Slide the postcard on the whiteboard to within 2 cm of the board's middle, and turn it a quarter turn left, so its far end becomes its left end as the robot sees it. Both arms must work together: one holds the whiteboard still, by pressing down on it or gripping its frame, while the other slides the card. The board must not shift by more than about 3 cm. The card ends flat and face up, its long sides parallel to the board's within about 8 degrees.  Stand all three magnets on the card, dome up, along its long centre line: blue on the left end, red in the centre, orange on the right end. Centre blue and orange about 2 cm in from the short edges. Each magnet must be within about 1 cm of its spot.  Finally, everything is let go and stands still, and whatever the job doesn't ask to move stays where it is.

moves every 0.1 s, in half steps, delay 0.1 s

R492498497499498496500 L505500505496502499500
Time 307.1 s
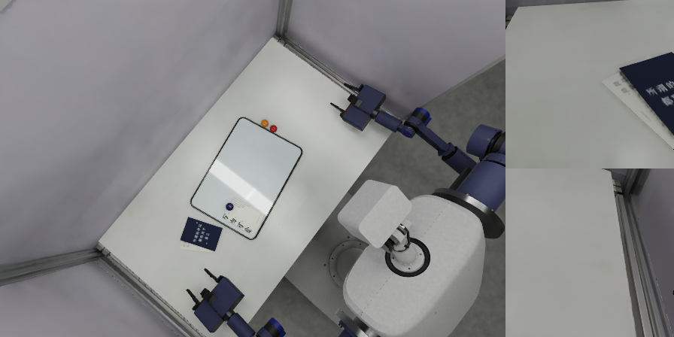C581 R583799370429535561556475579082e710781283 L452788198429538560566504575082e568772098

R487500492499498490500 L506492511495502497500
R469498482501492478500 L516492526489510491500
R454496476502488469500 L525492537480516489500
R433490469501480460495 L535490552474526487500
R420488460499474452495 L545492563470532486500
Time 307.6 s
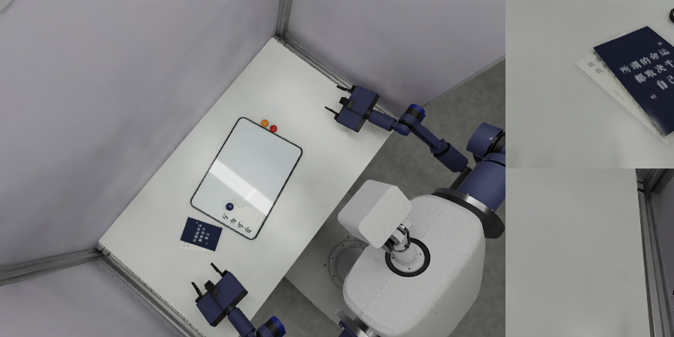C581 R573798364434552554539463584081e696785293 L459790206442555560576508565082e551776099

R411484458499468450495 L546492568468540488495
R409488456499464450500 L548490572469548492495
R409490456499460452494 L546492570467552496495
R409492456498458454495 L546496572468554500500
R407494454498456454494 L546498572464558505500
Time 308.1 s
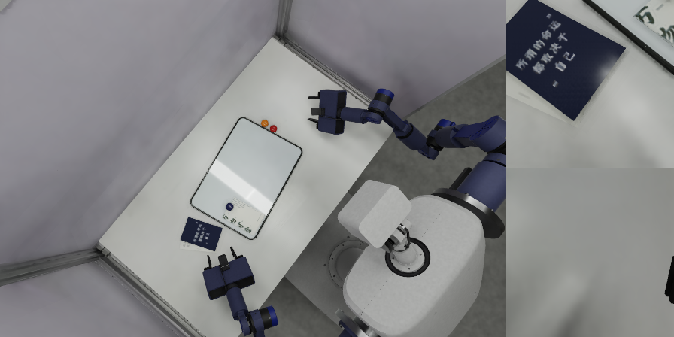C581 R550797352451581533487456589074e657787317 L474791224475578557597516520077e511783115

R407496454496454454500 L546502572462560505500
R409500454494450454495 L546504574459562508495
R409502452494450456500 L548506574457564510495
R411504454490450459494 L546508572457562508495
R415506453488450459495 L548510572454558506500
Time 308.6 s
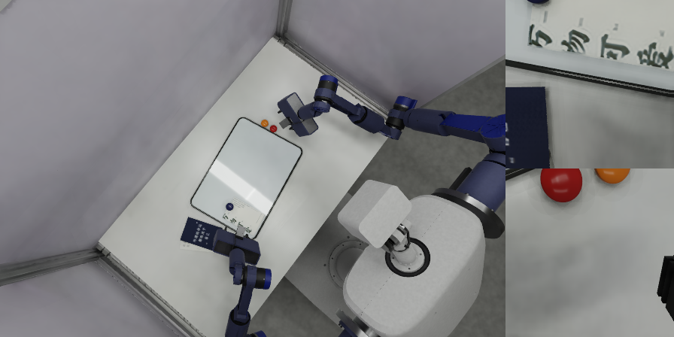C581 R527798341480597512433478571068e620770329 L488797241497596527588516455072e486778150

R428506459489460467500 L541506561460548503500
R441504466489468475500 L533502552468540500500
R461504477492478483500 L523498537480526501500
R476500483495488491500 L513496524490514501500e484468543
R488502489497494496500 L506494513496506501500e482478519
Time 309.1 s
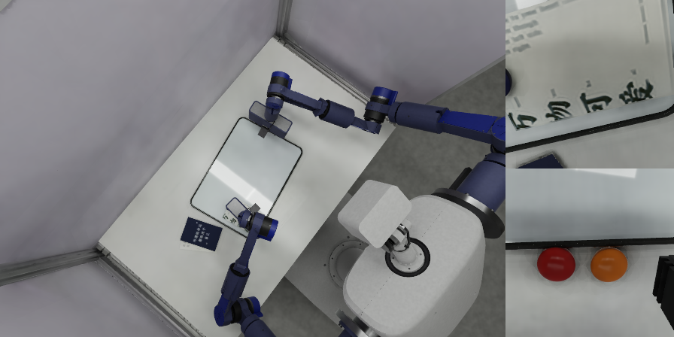C581 R514800334500600501414499550066e598754329 L496800251500600500568499427071e481769176

R497502494 L499492508
R499502496 L501494504
L501494504
L501492506
L501492504
L500496502
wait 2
R505514495500502500470 L493514495
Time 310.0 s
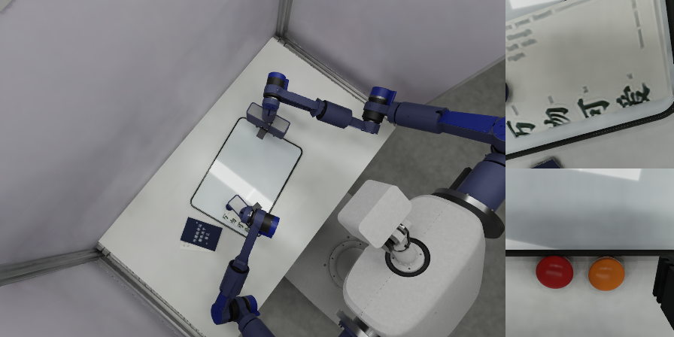C581 R513800333499600500413499550066e597753328 L496800252500600499568499426071e479768177

R509528491500500500470 L488532489
R514546486500500498483 L484552484
R516558484500500498495 L481564482500498500500
R513554488 L486558486
R505544495 L495550493
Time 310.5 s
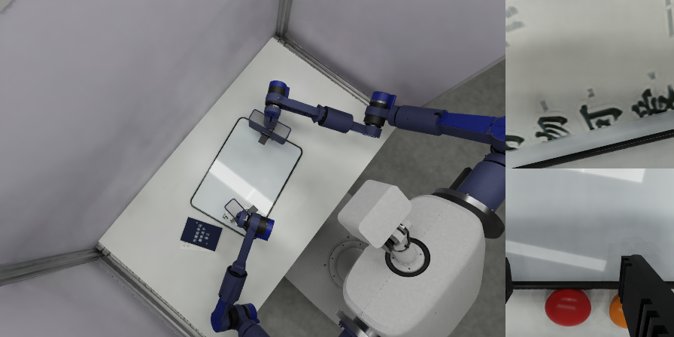C581 R516811329500600500413500549039e600757326 L492812249500600500569500427071e479770171

R502530498 L497534496
R502522500 L500522498
R502516500 L500516500
R500512500 L500514500
R500512500 L500510500
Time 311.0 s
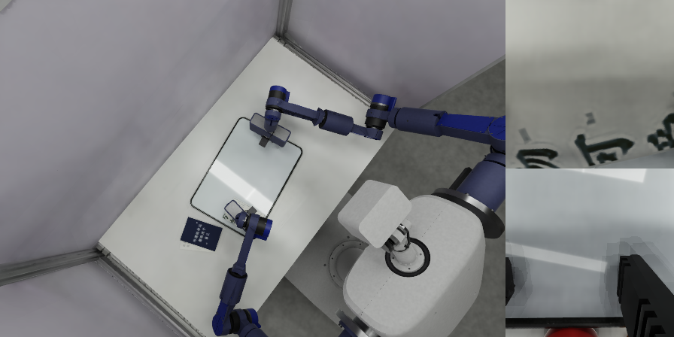C581 R516816330500600500413500550038e601759325 L492817249500600500569500427071e480772168

R500512500 L500508500
R500512500 L500506500
R500512500 L500508500
R500508500 L502508500
R500504500 L500508500
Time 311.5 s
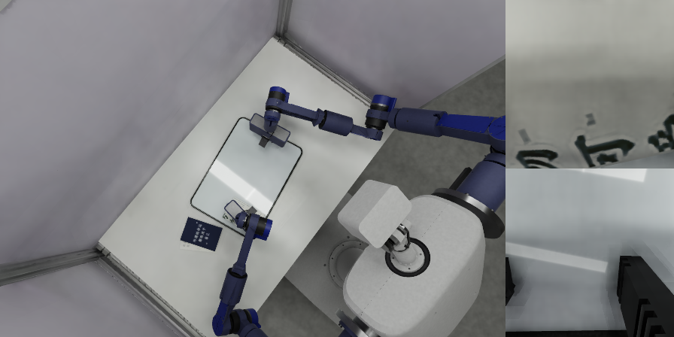C581 R516818330500600500413500550038e602760324 L492817249500600501569501427071e480772168

L500508500
R500504498 L500508500
R500504500 L500506500
L502508500
L500508500
L500508500
L502508500
L502508500
L500506500
L500508500
L500508500
R500500498 L500500500
R500496500 L502494500
R500500500 L503494504500494498500
L501498508500490500500
L503498520500478500500
L506498529500468500500
L507500533500466500500
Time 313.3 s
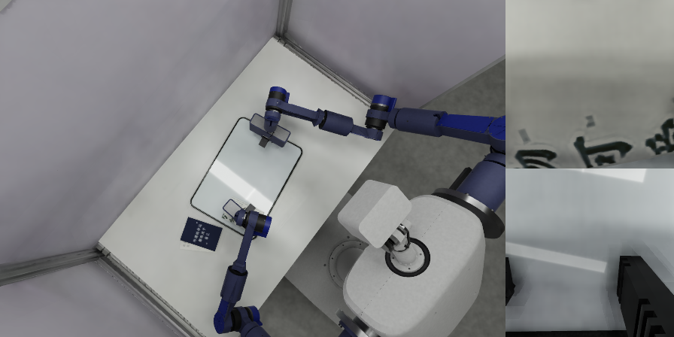C581 R516818330500600500413500549038e602760324 L492817253500600500580500440071e482772171

L507500533500464500500
L509500533500462500500
L509500535500462500500
L507500535500460500500
L507498533500458500500
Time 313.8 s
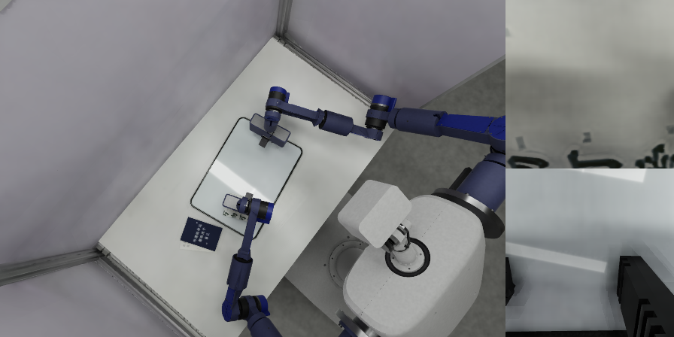C581 R516818330500600500413500549038e602760324 L493817261500600500596500473071e488772180

L507498533500458500500
L507500535500456498500
L507500535502454500500
L507500537502454500500
L507500537500452500500e539496537
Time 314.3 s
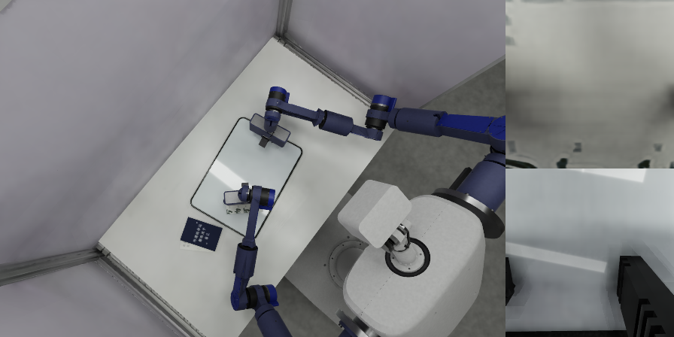C581 R516818330500600500413500549038e602760324 L495817271500600500599500516071e496772188

L507500535500452500500e539494537
L509500535500450500500
L507500537500448500500
L504502528500464500500
L502502516500480500500
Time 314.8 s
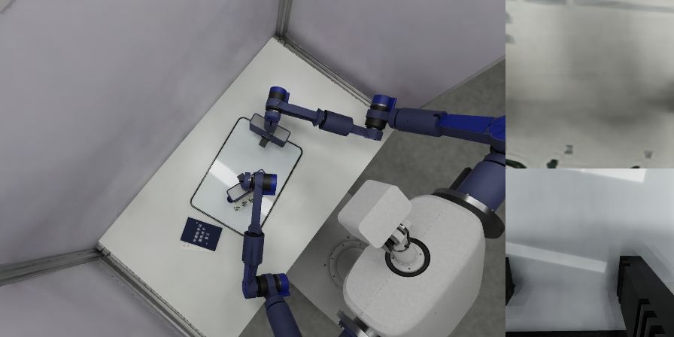C581 R516818330500600500413500549038e602760324 L497817280500600500582500557071e503770196

L503500508500490500500
hold
hold
hold
L499498506500494500500
L497498510500486500500
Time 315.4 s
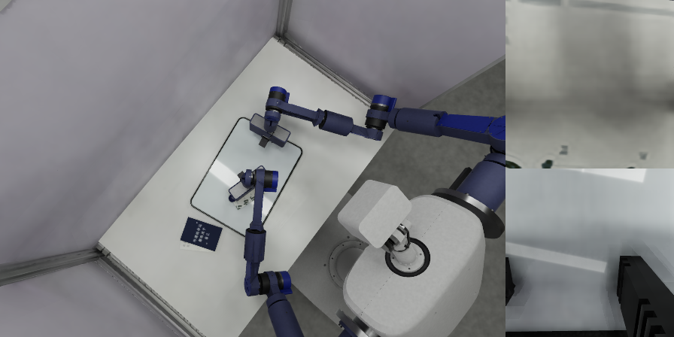C581 R516818330500600500413500549038e602760324 L497817281500600500579501562071e505768199

L497498523500472500500
L496498533500458500500
L497498537500454500500
L497498537502456500500
L497500537502456500500
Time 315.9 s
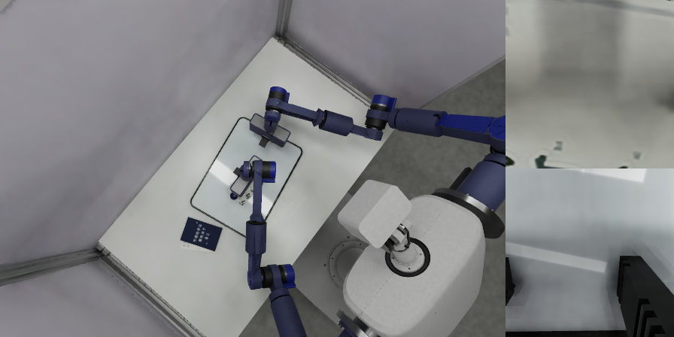C581 R516818330500600500413500549038e602760324 L495817289500600500551500586071e507764205

L495500537500456500500
L498500527500470500500
L498500516500482500500
L499500508500492500500
hold
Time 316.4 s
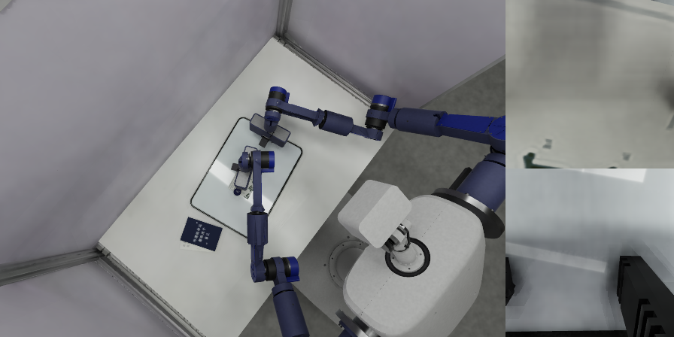C581 R516818330500600500413500549038e602760324 L495817295500600500528500596071e509760210

hold
hold
R500486500 L500488500
R500472500 L500476500
R505460507 L494464485500500500492
R508452515 L486456474500500500492
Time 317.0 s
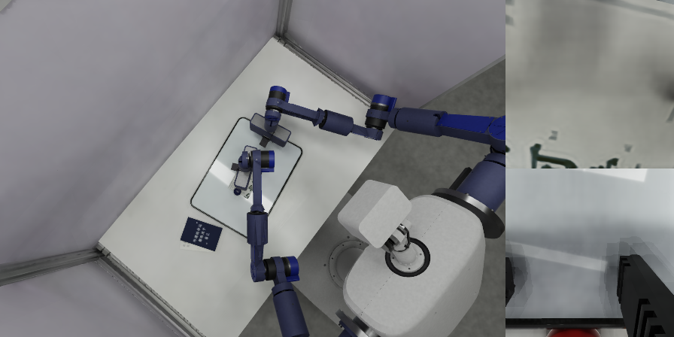C581 R517814330500600500413500549038e602760326 L495813294500600500528500596067e508761208

R519474534 L468476442500498500480
R529498549 L453494418500500500482
R523510539 L462508430498500500489e471536447
R515514522 L478508459498498500495
R507508509 L489504481
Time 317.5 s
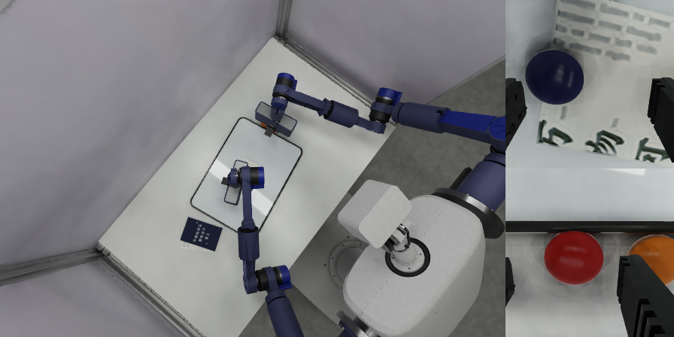C581 R522811338500600500413500549038e605760330 L485810279499600499527501596047e503767200

R503504504 L497502494
hold
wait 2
R500508502 L499502496
R501516504 L501506492
R501524504 L503512490
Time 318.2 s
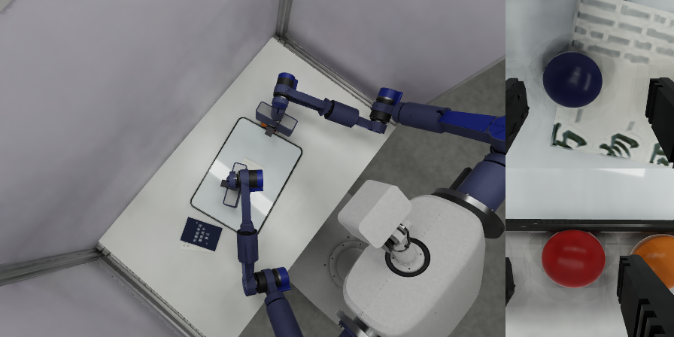C581 R522813339500600500413500549038e606761330 L486810278500600500527500596046e503768198

R500528502 L503518490
R502524500 L501522494
R502518500 L500524498
R500510500500500500482 L500518500
R500504500500500500482 L500514498
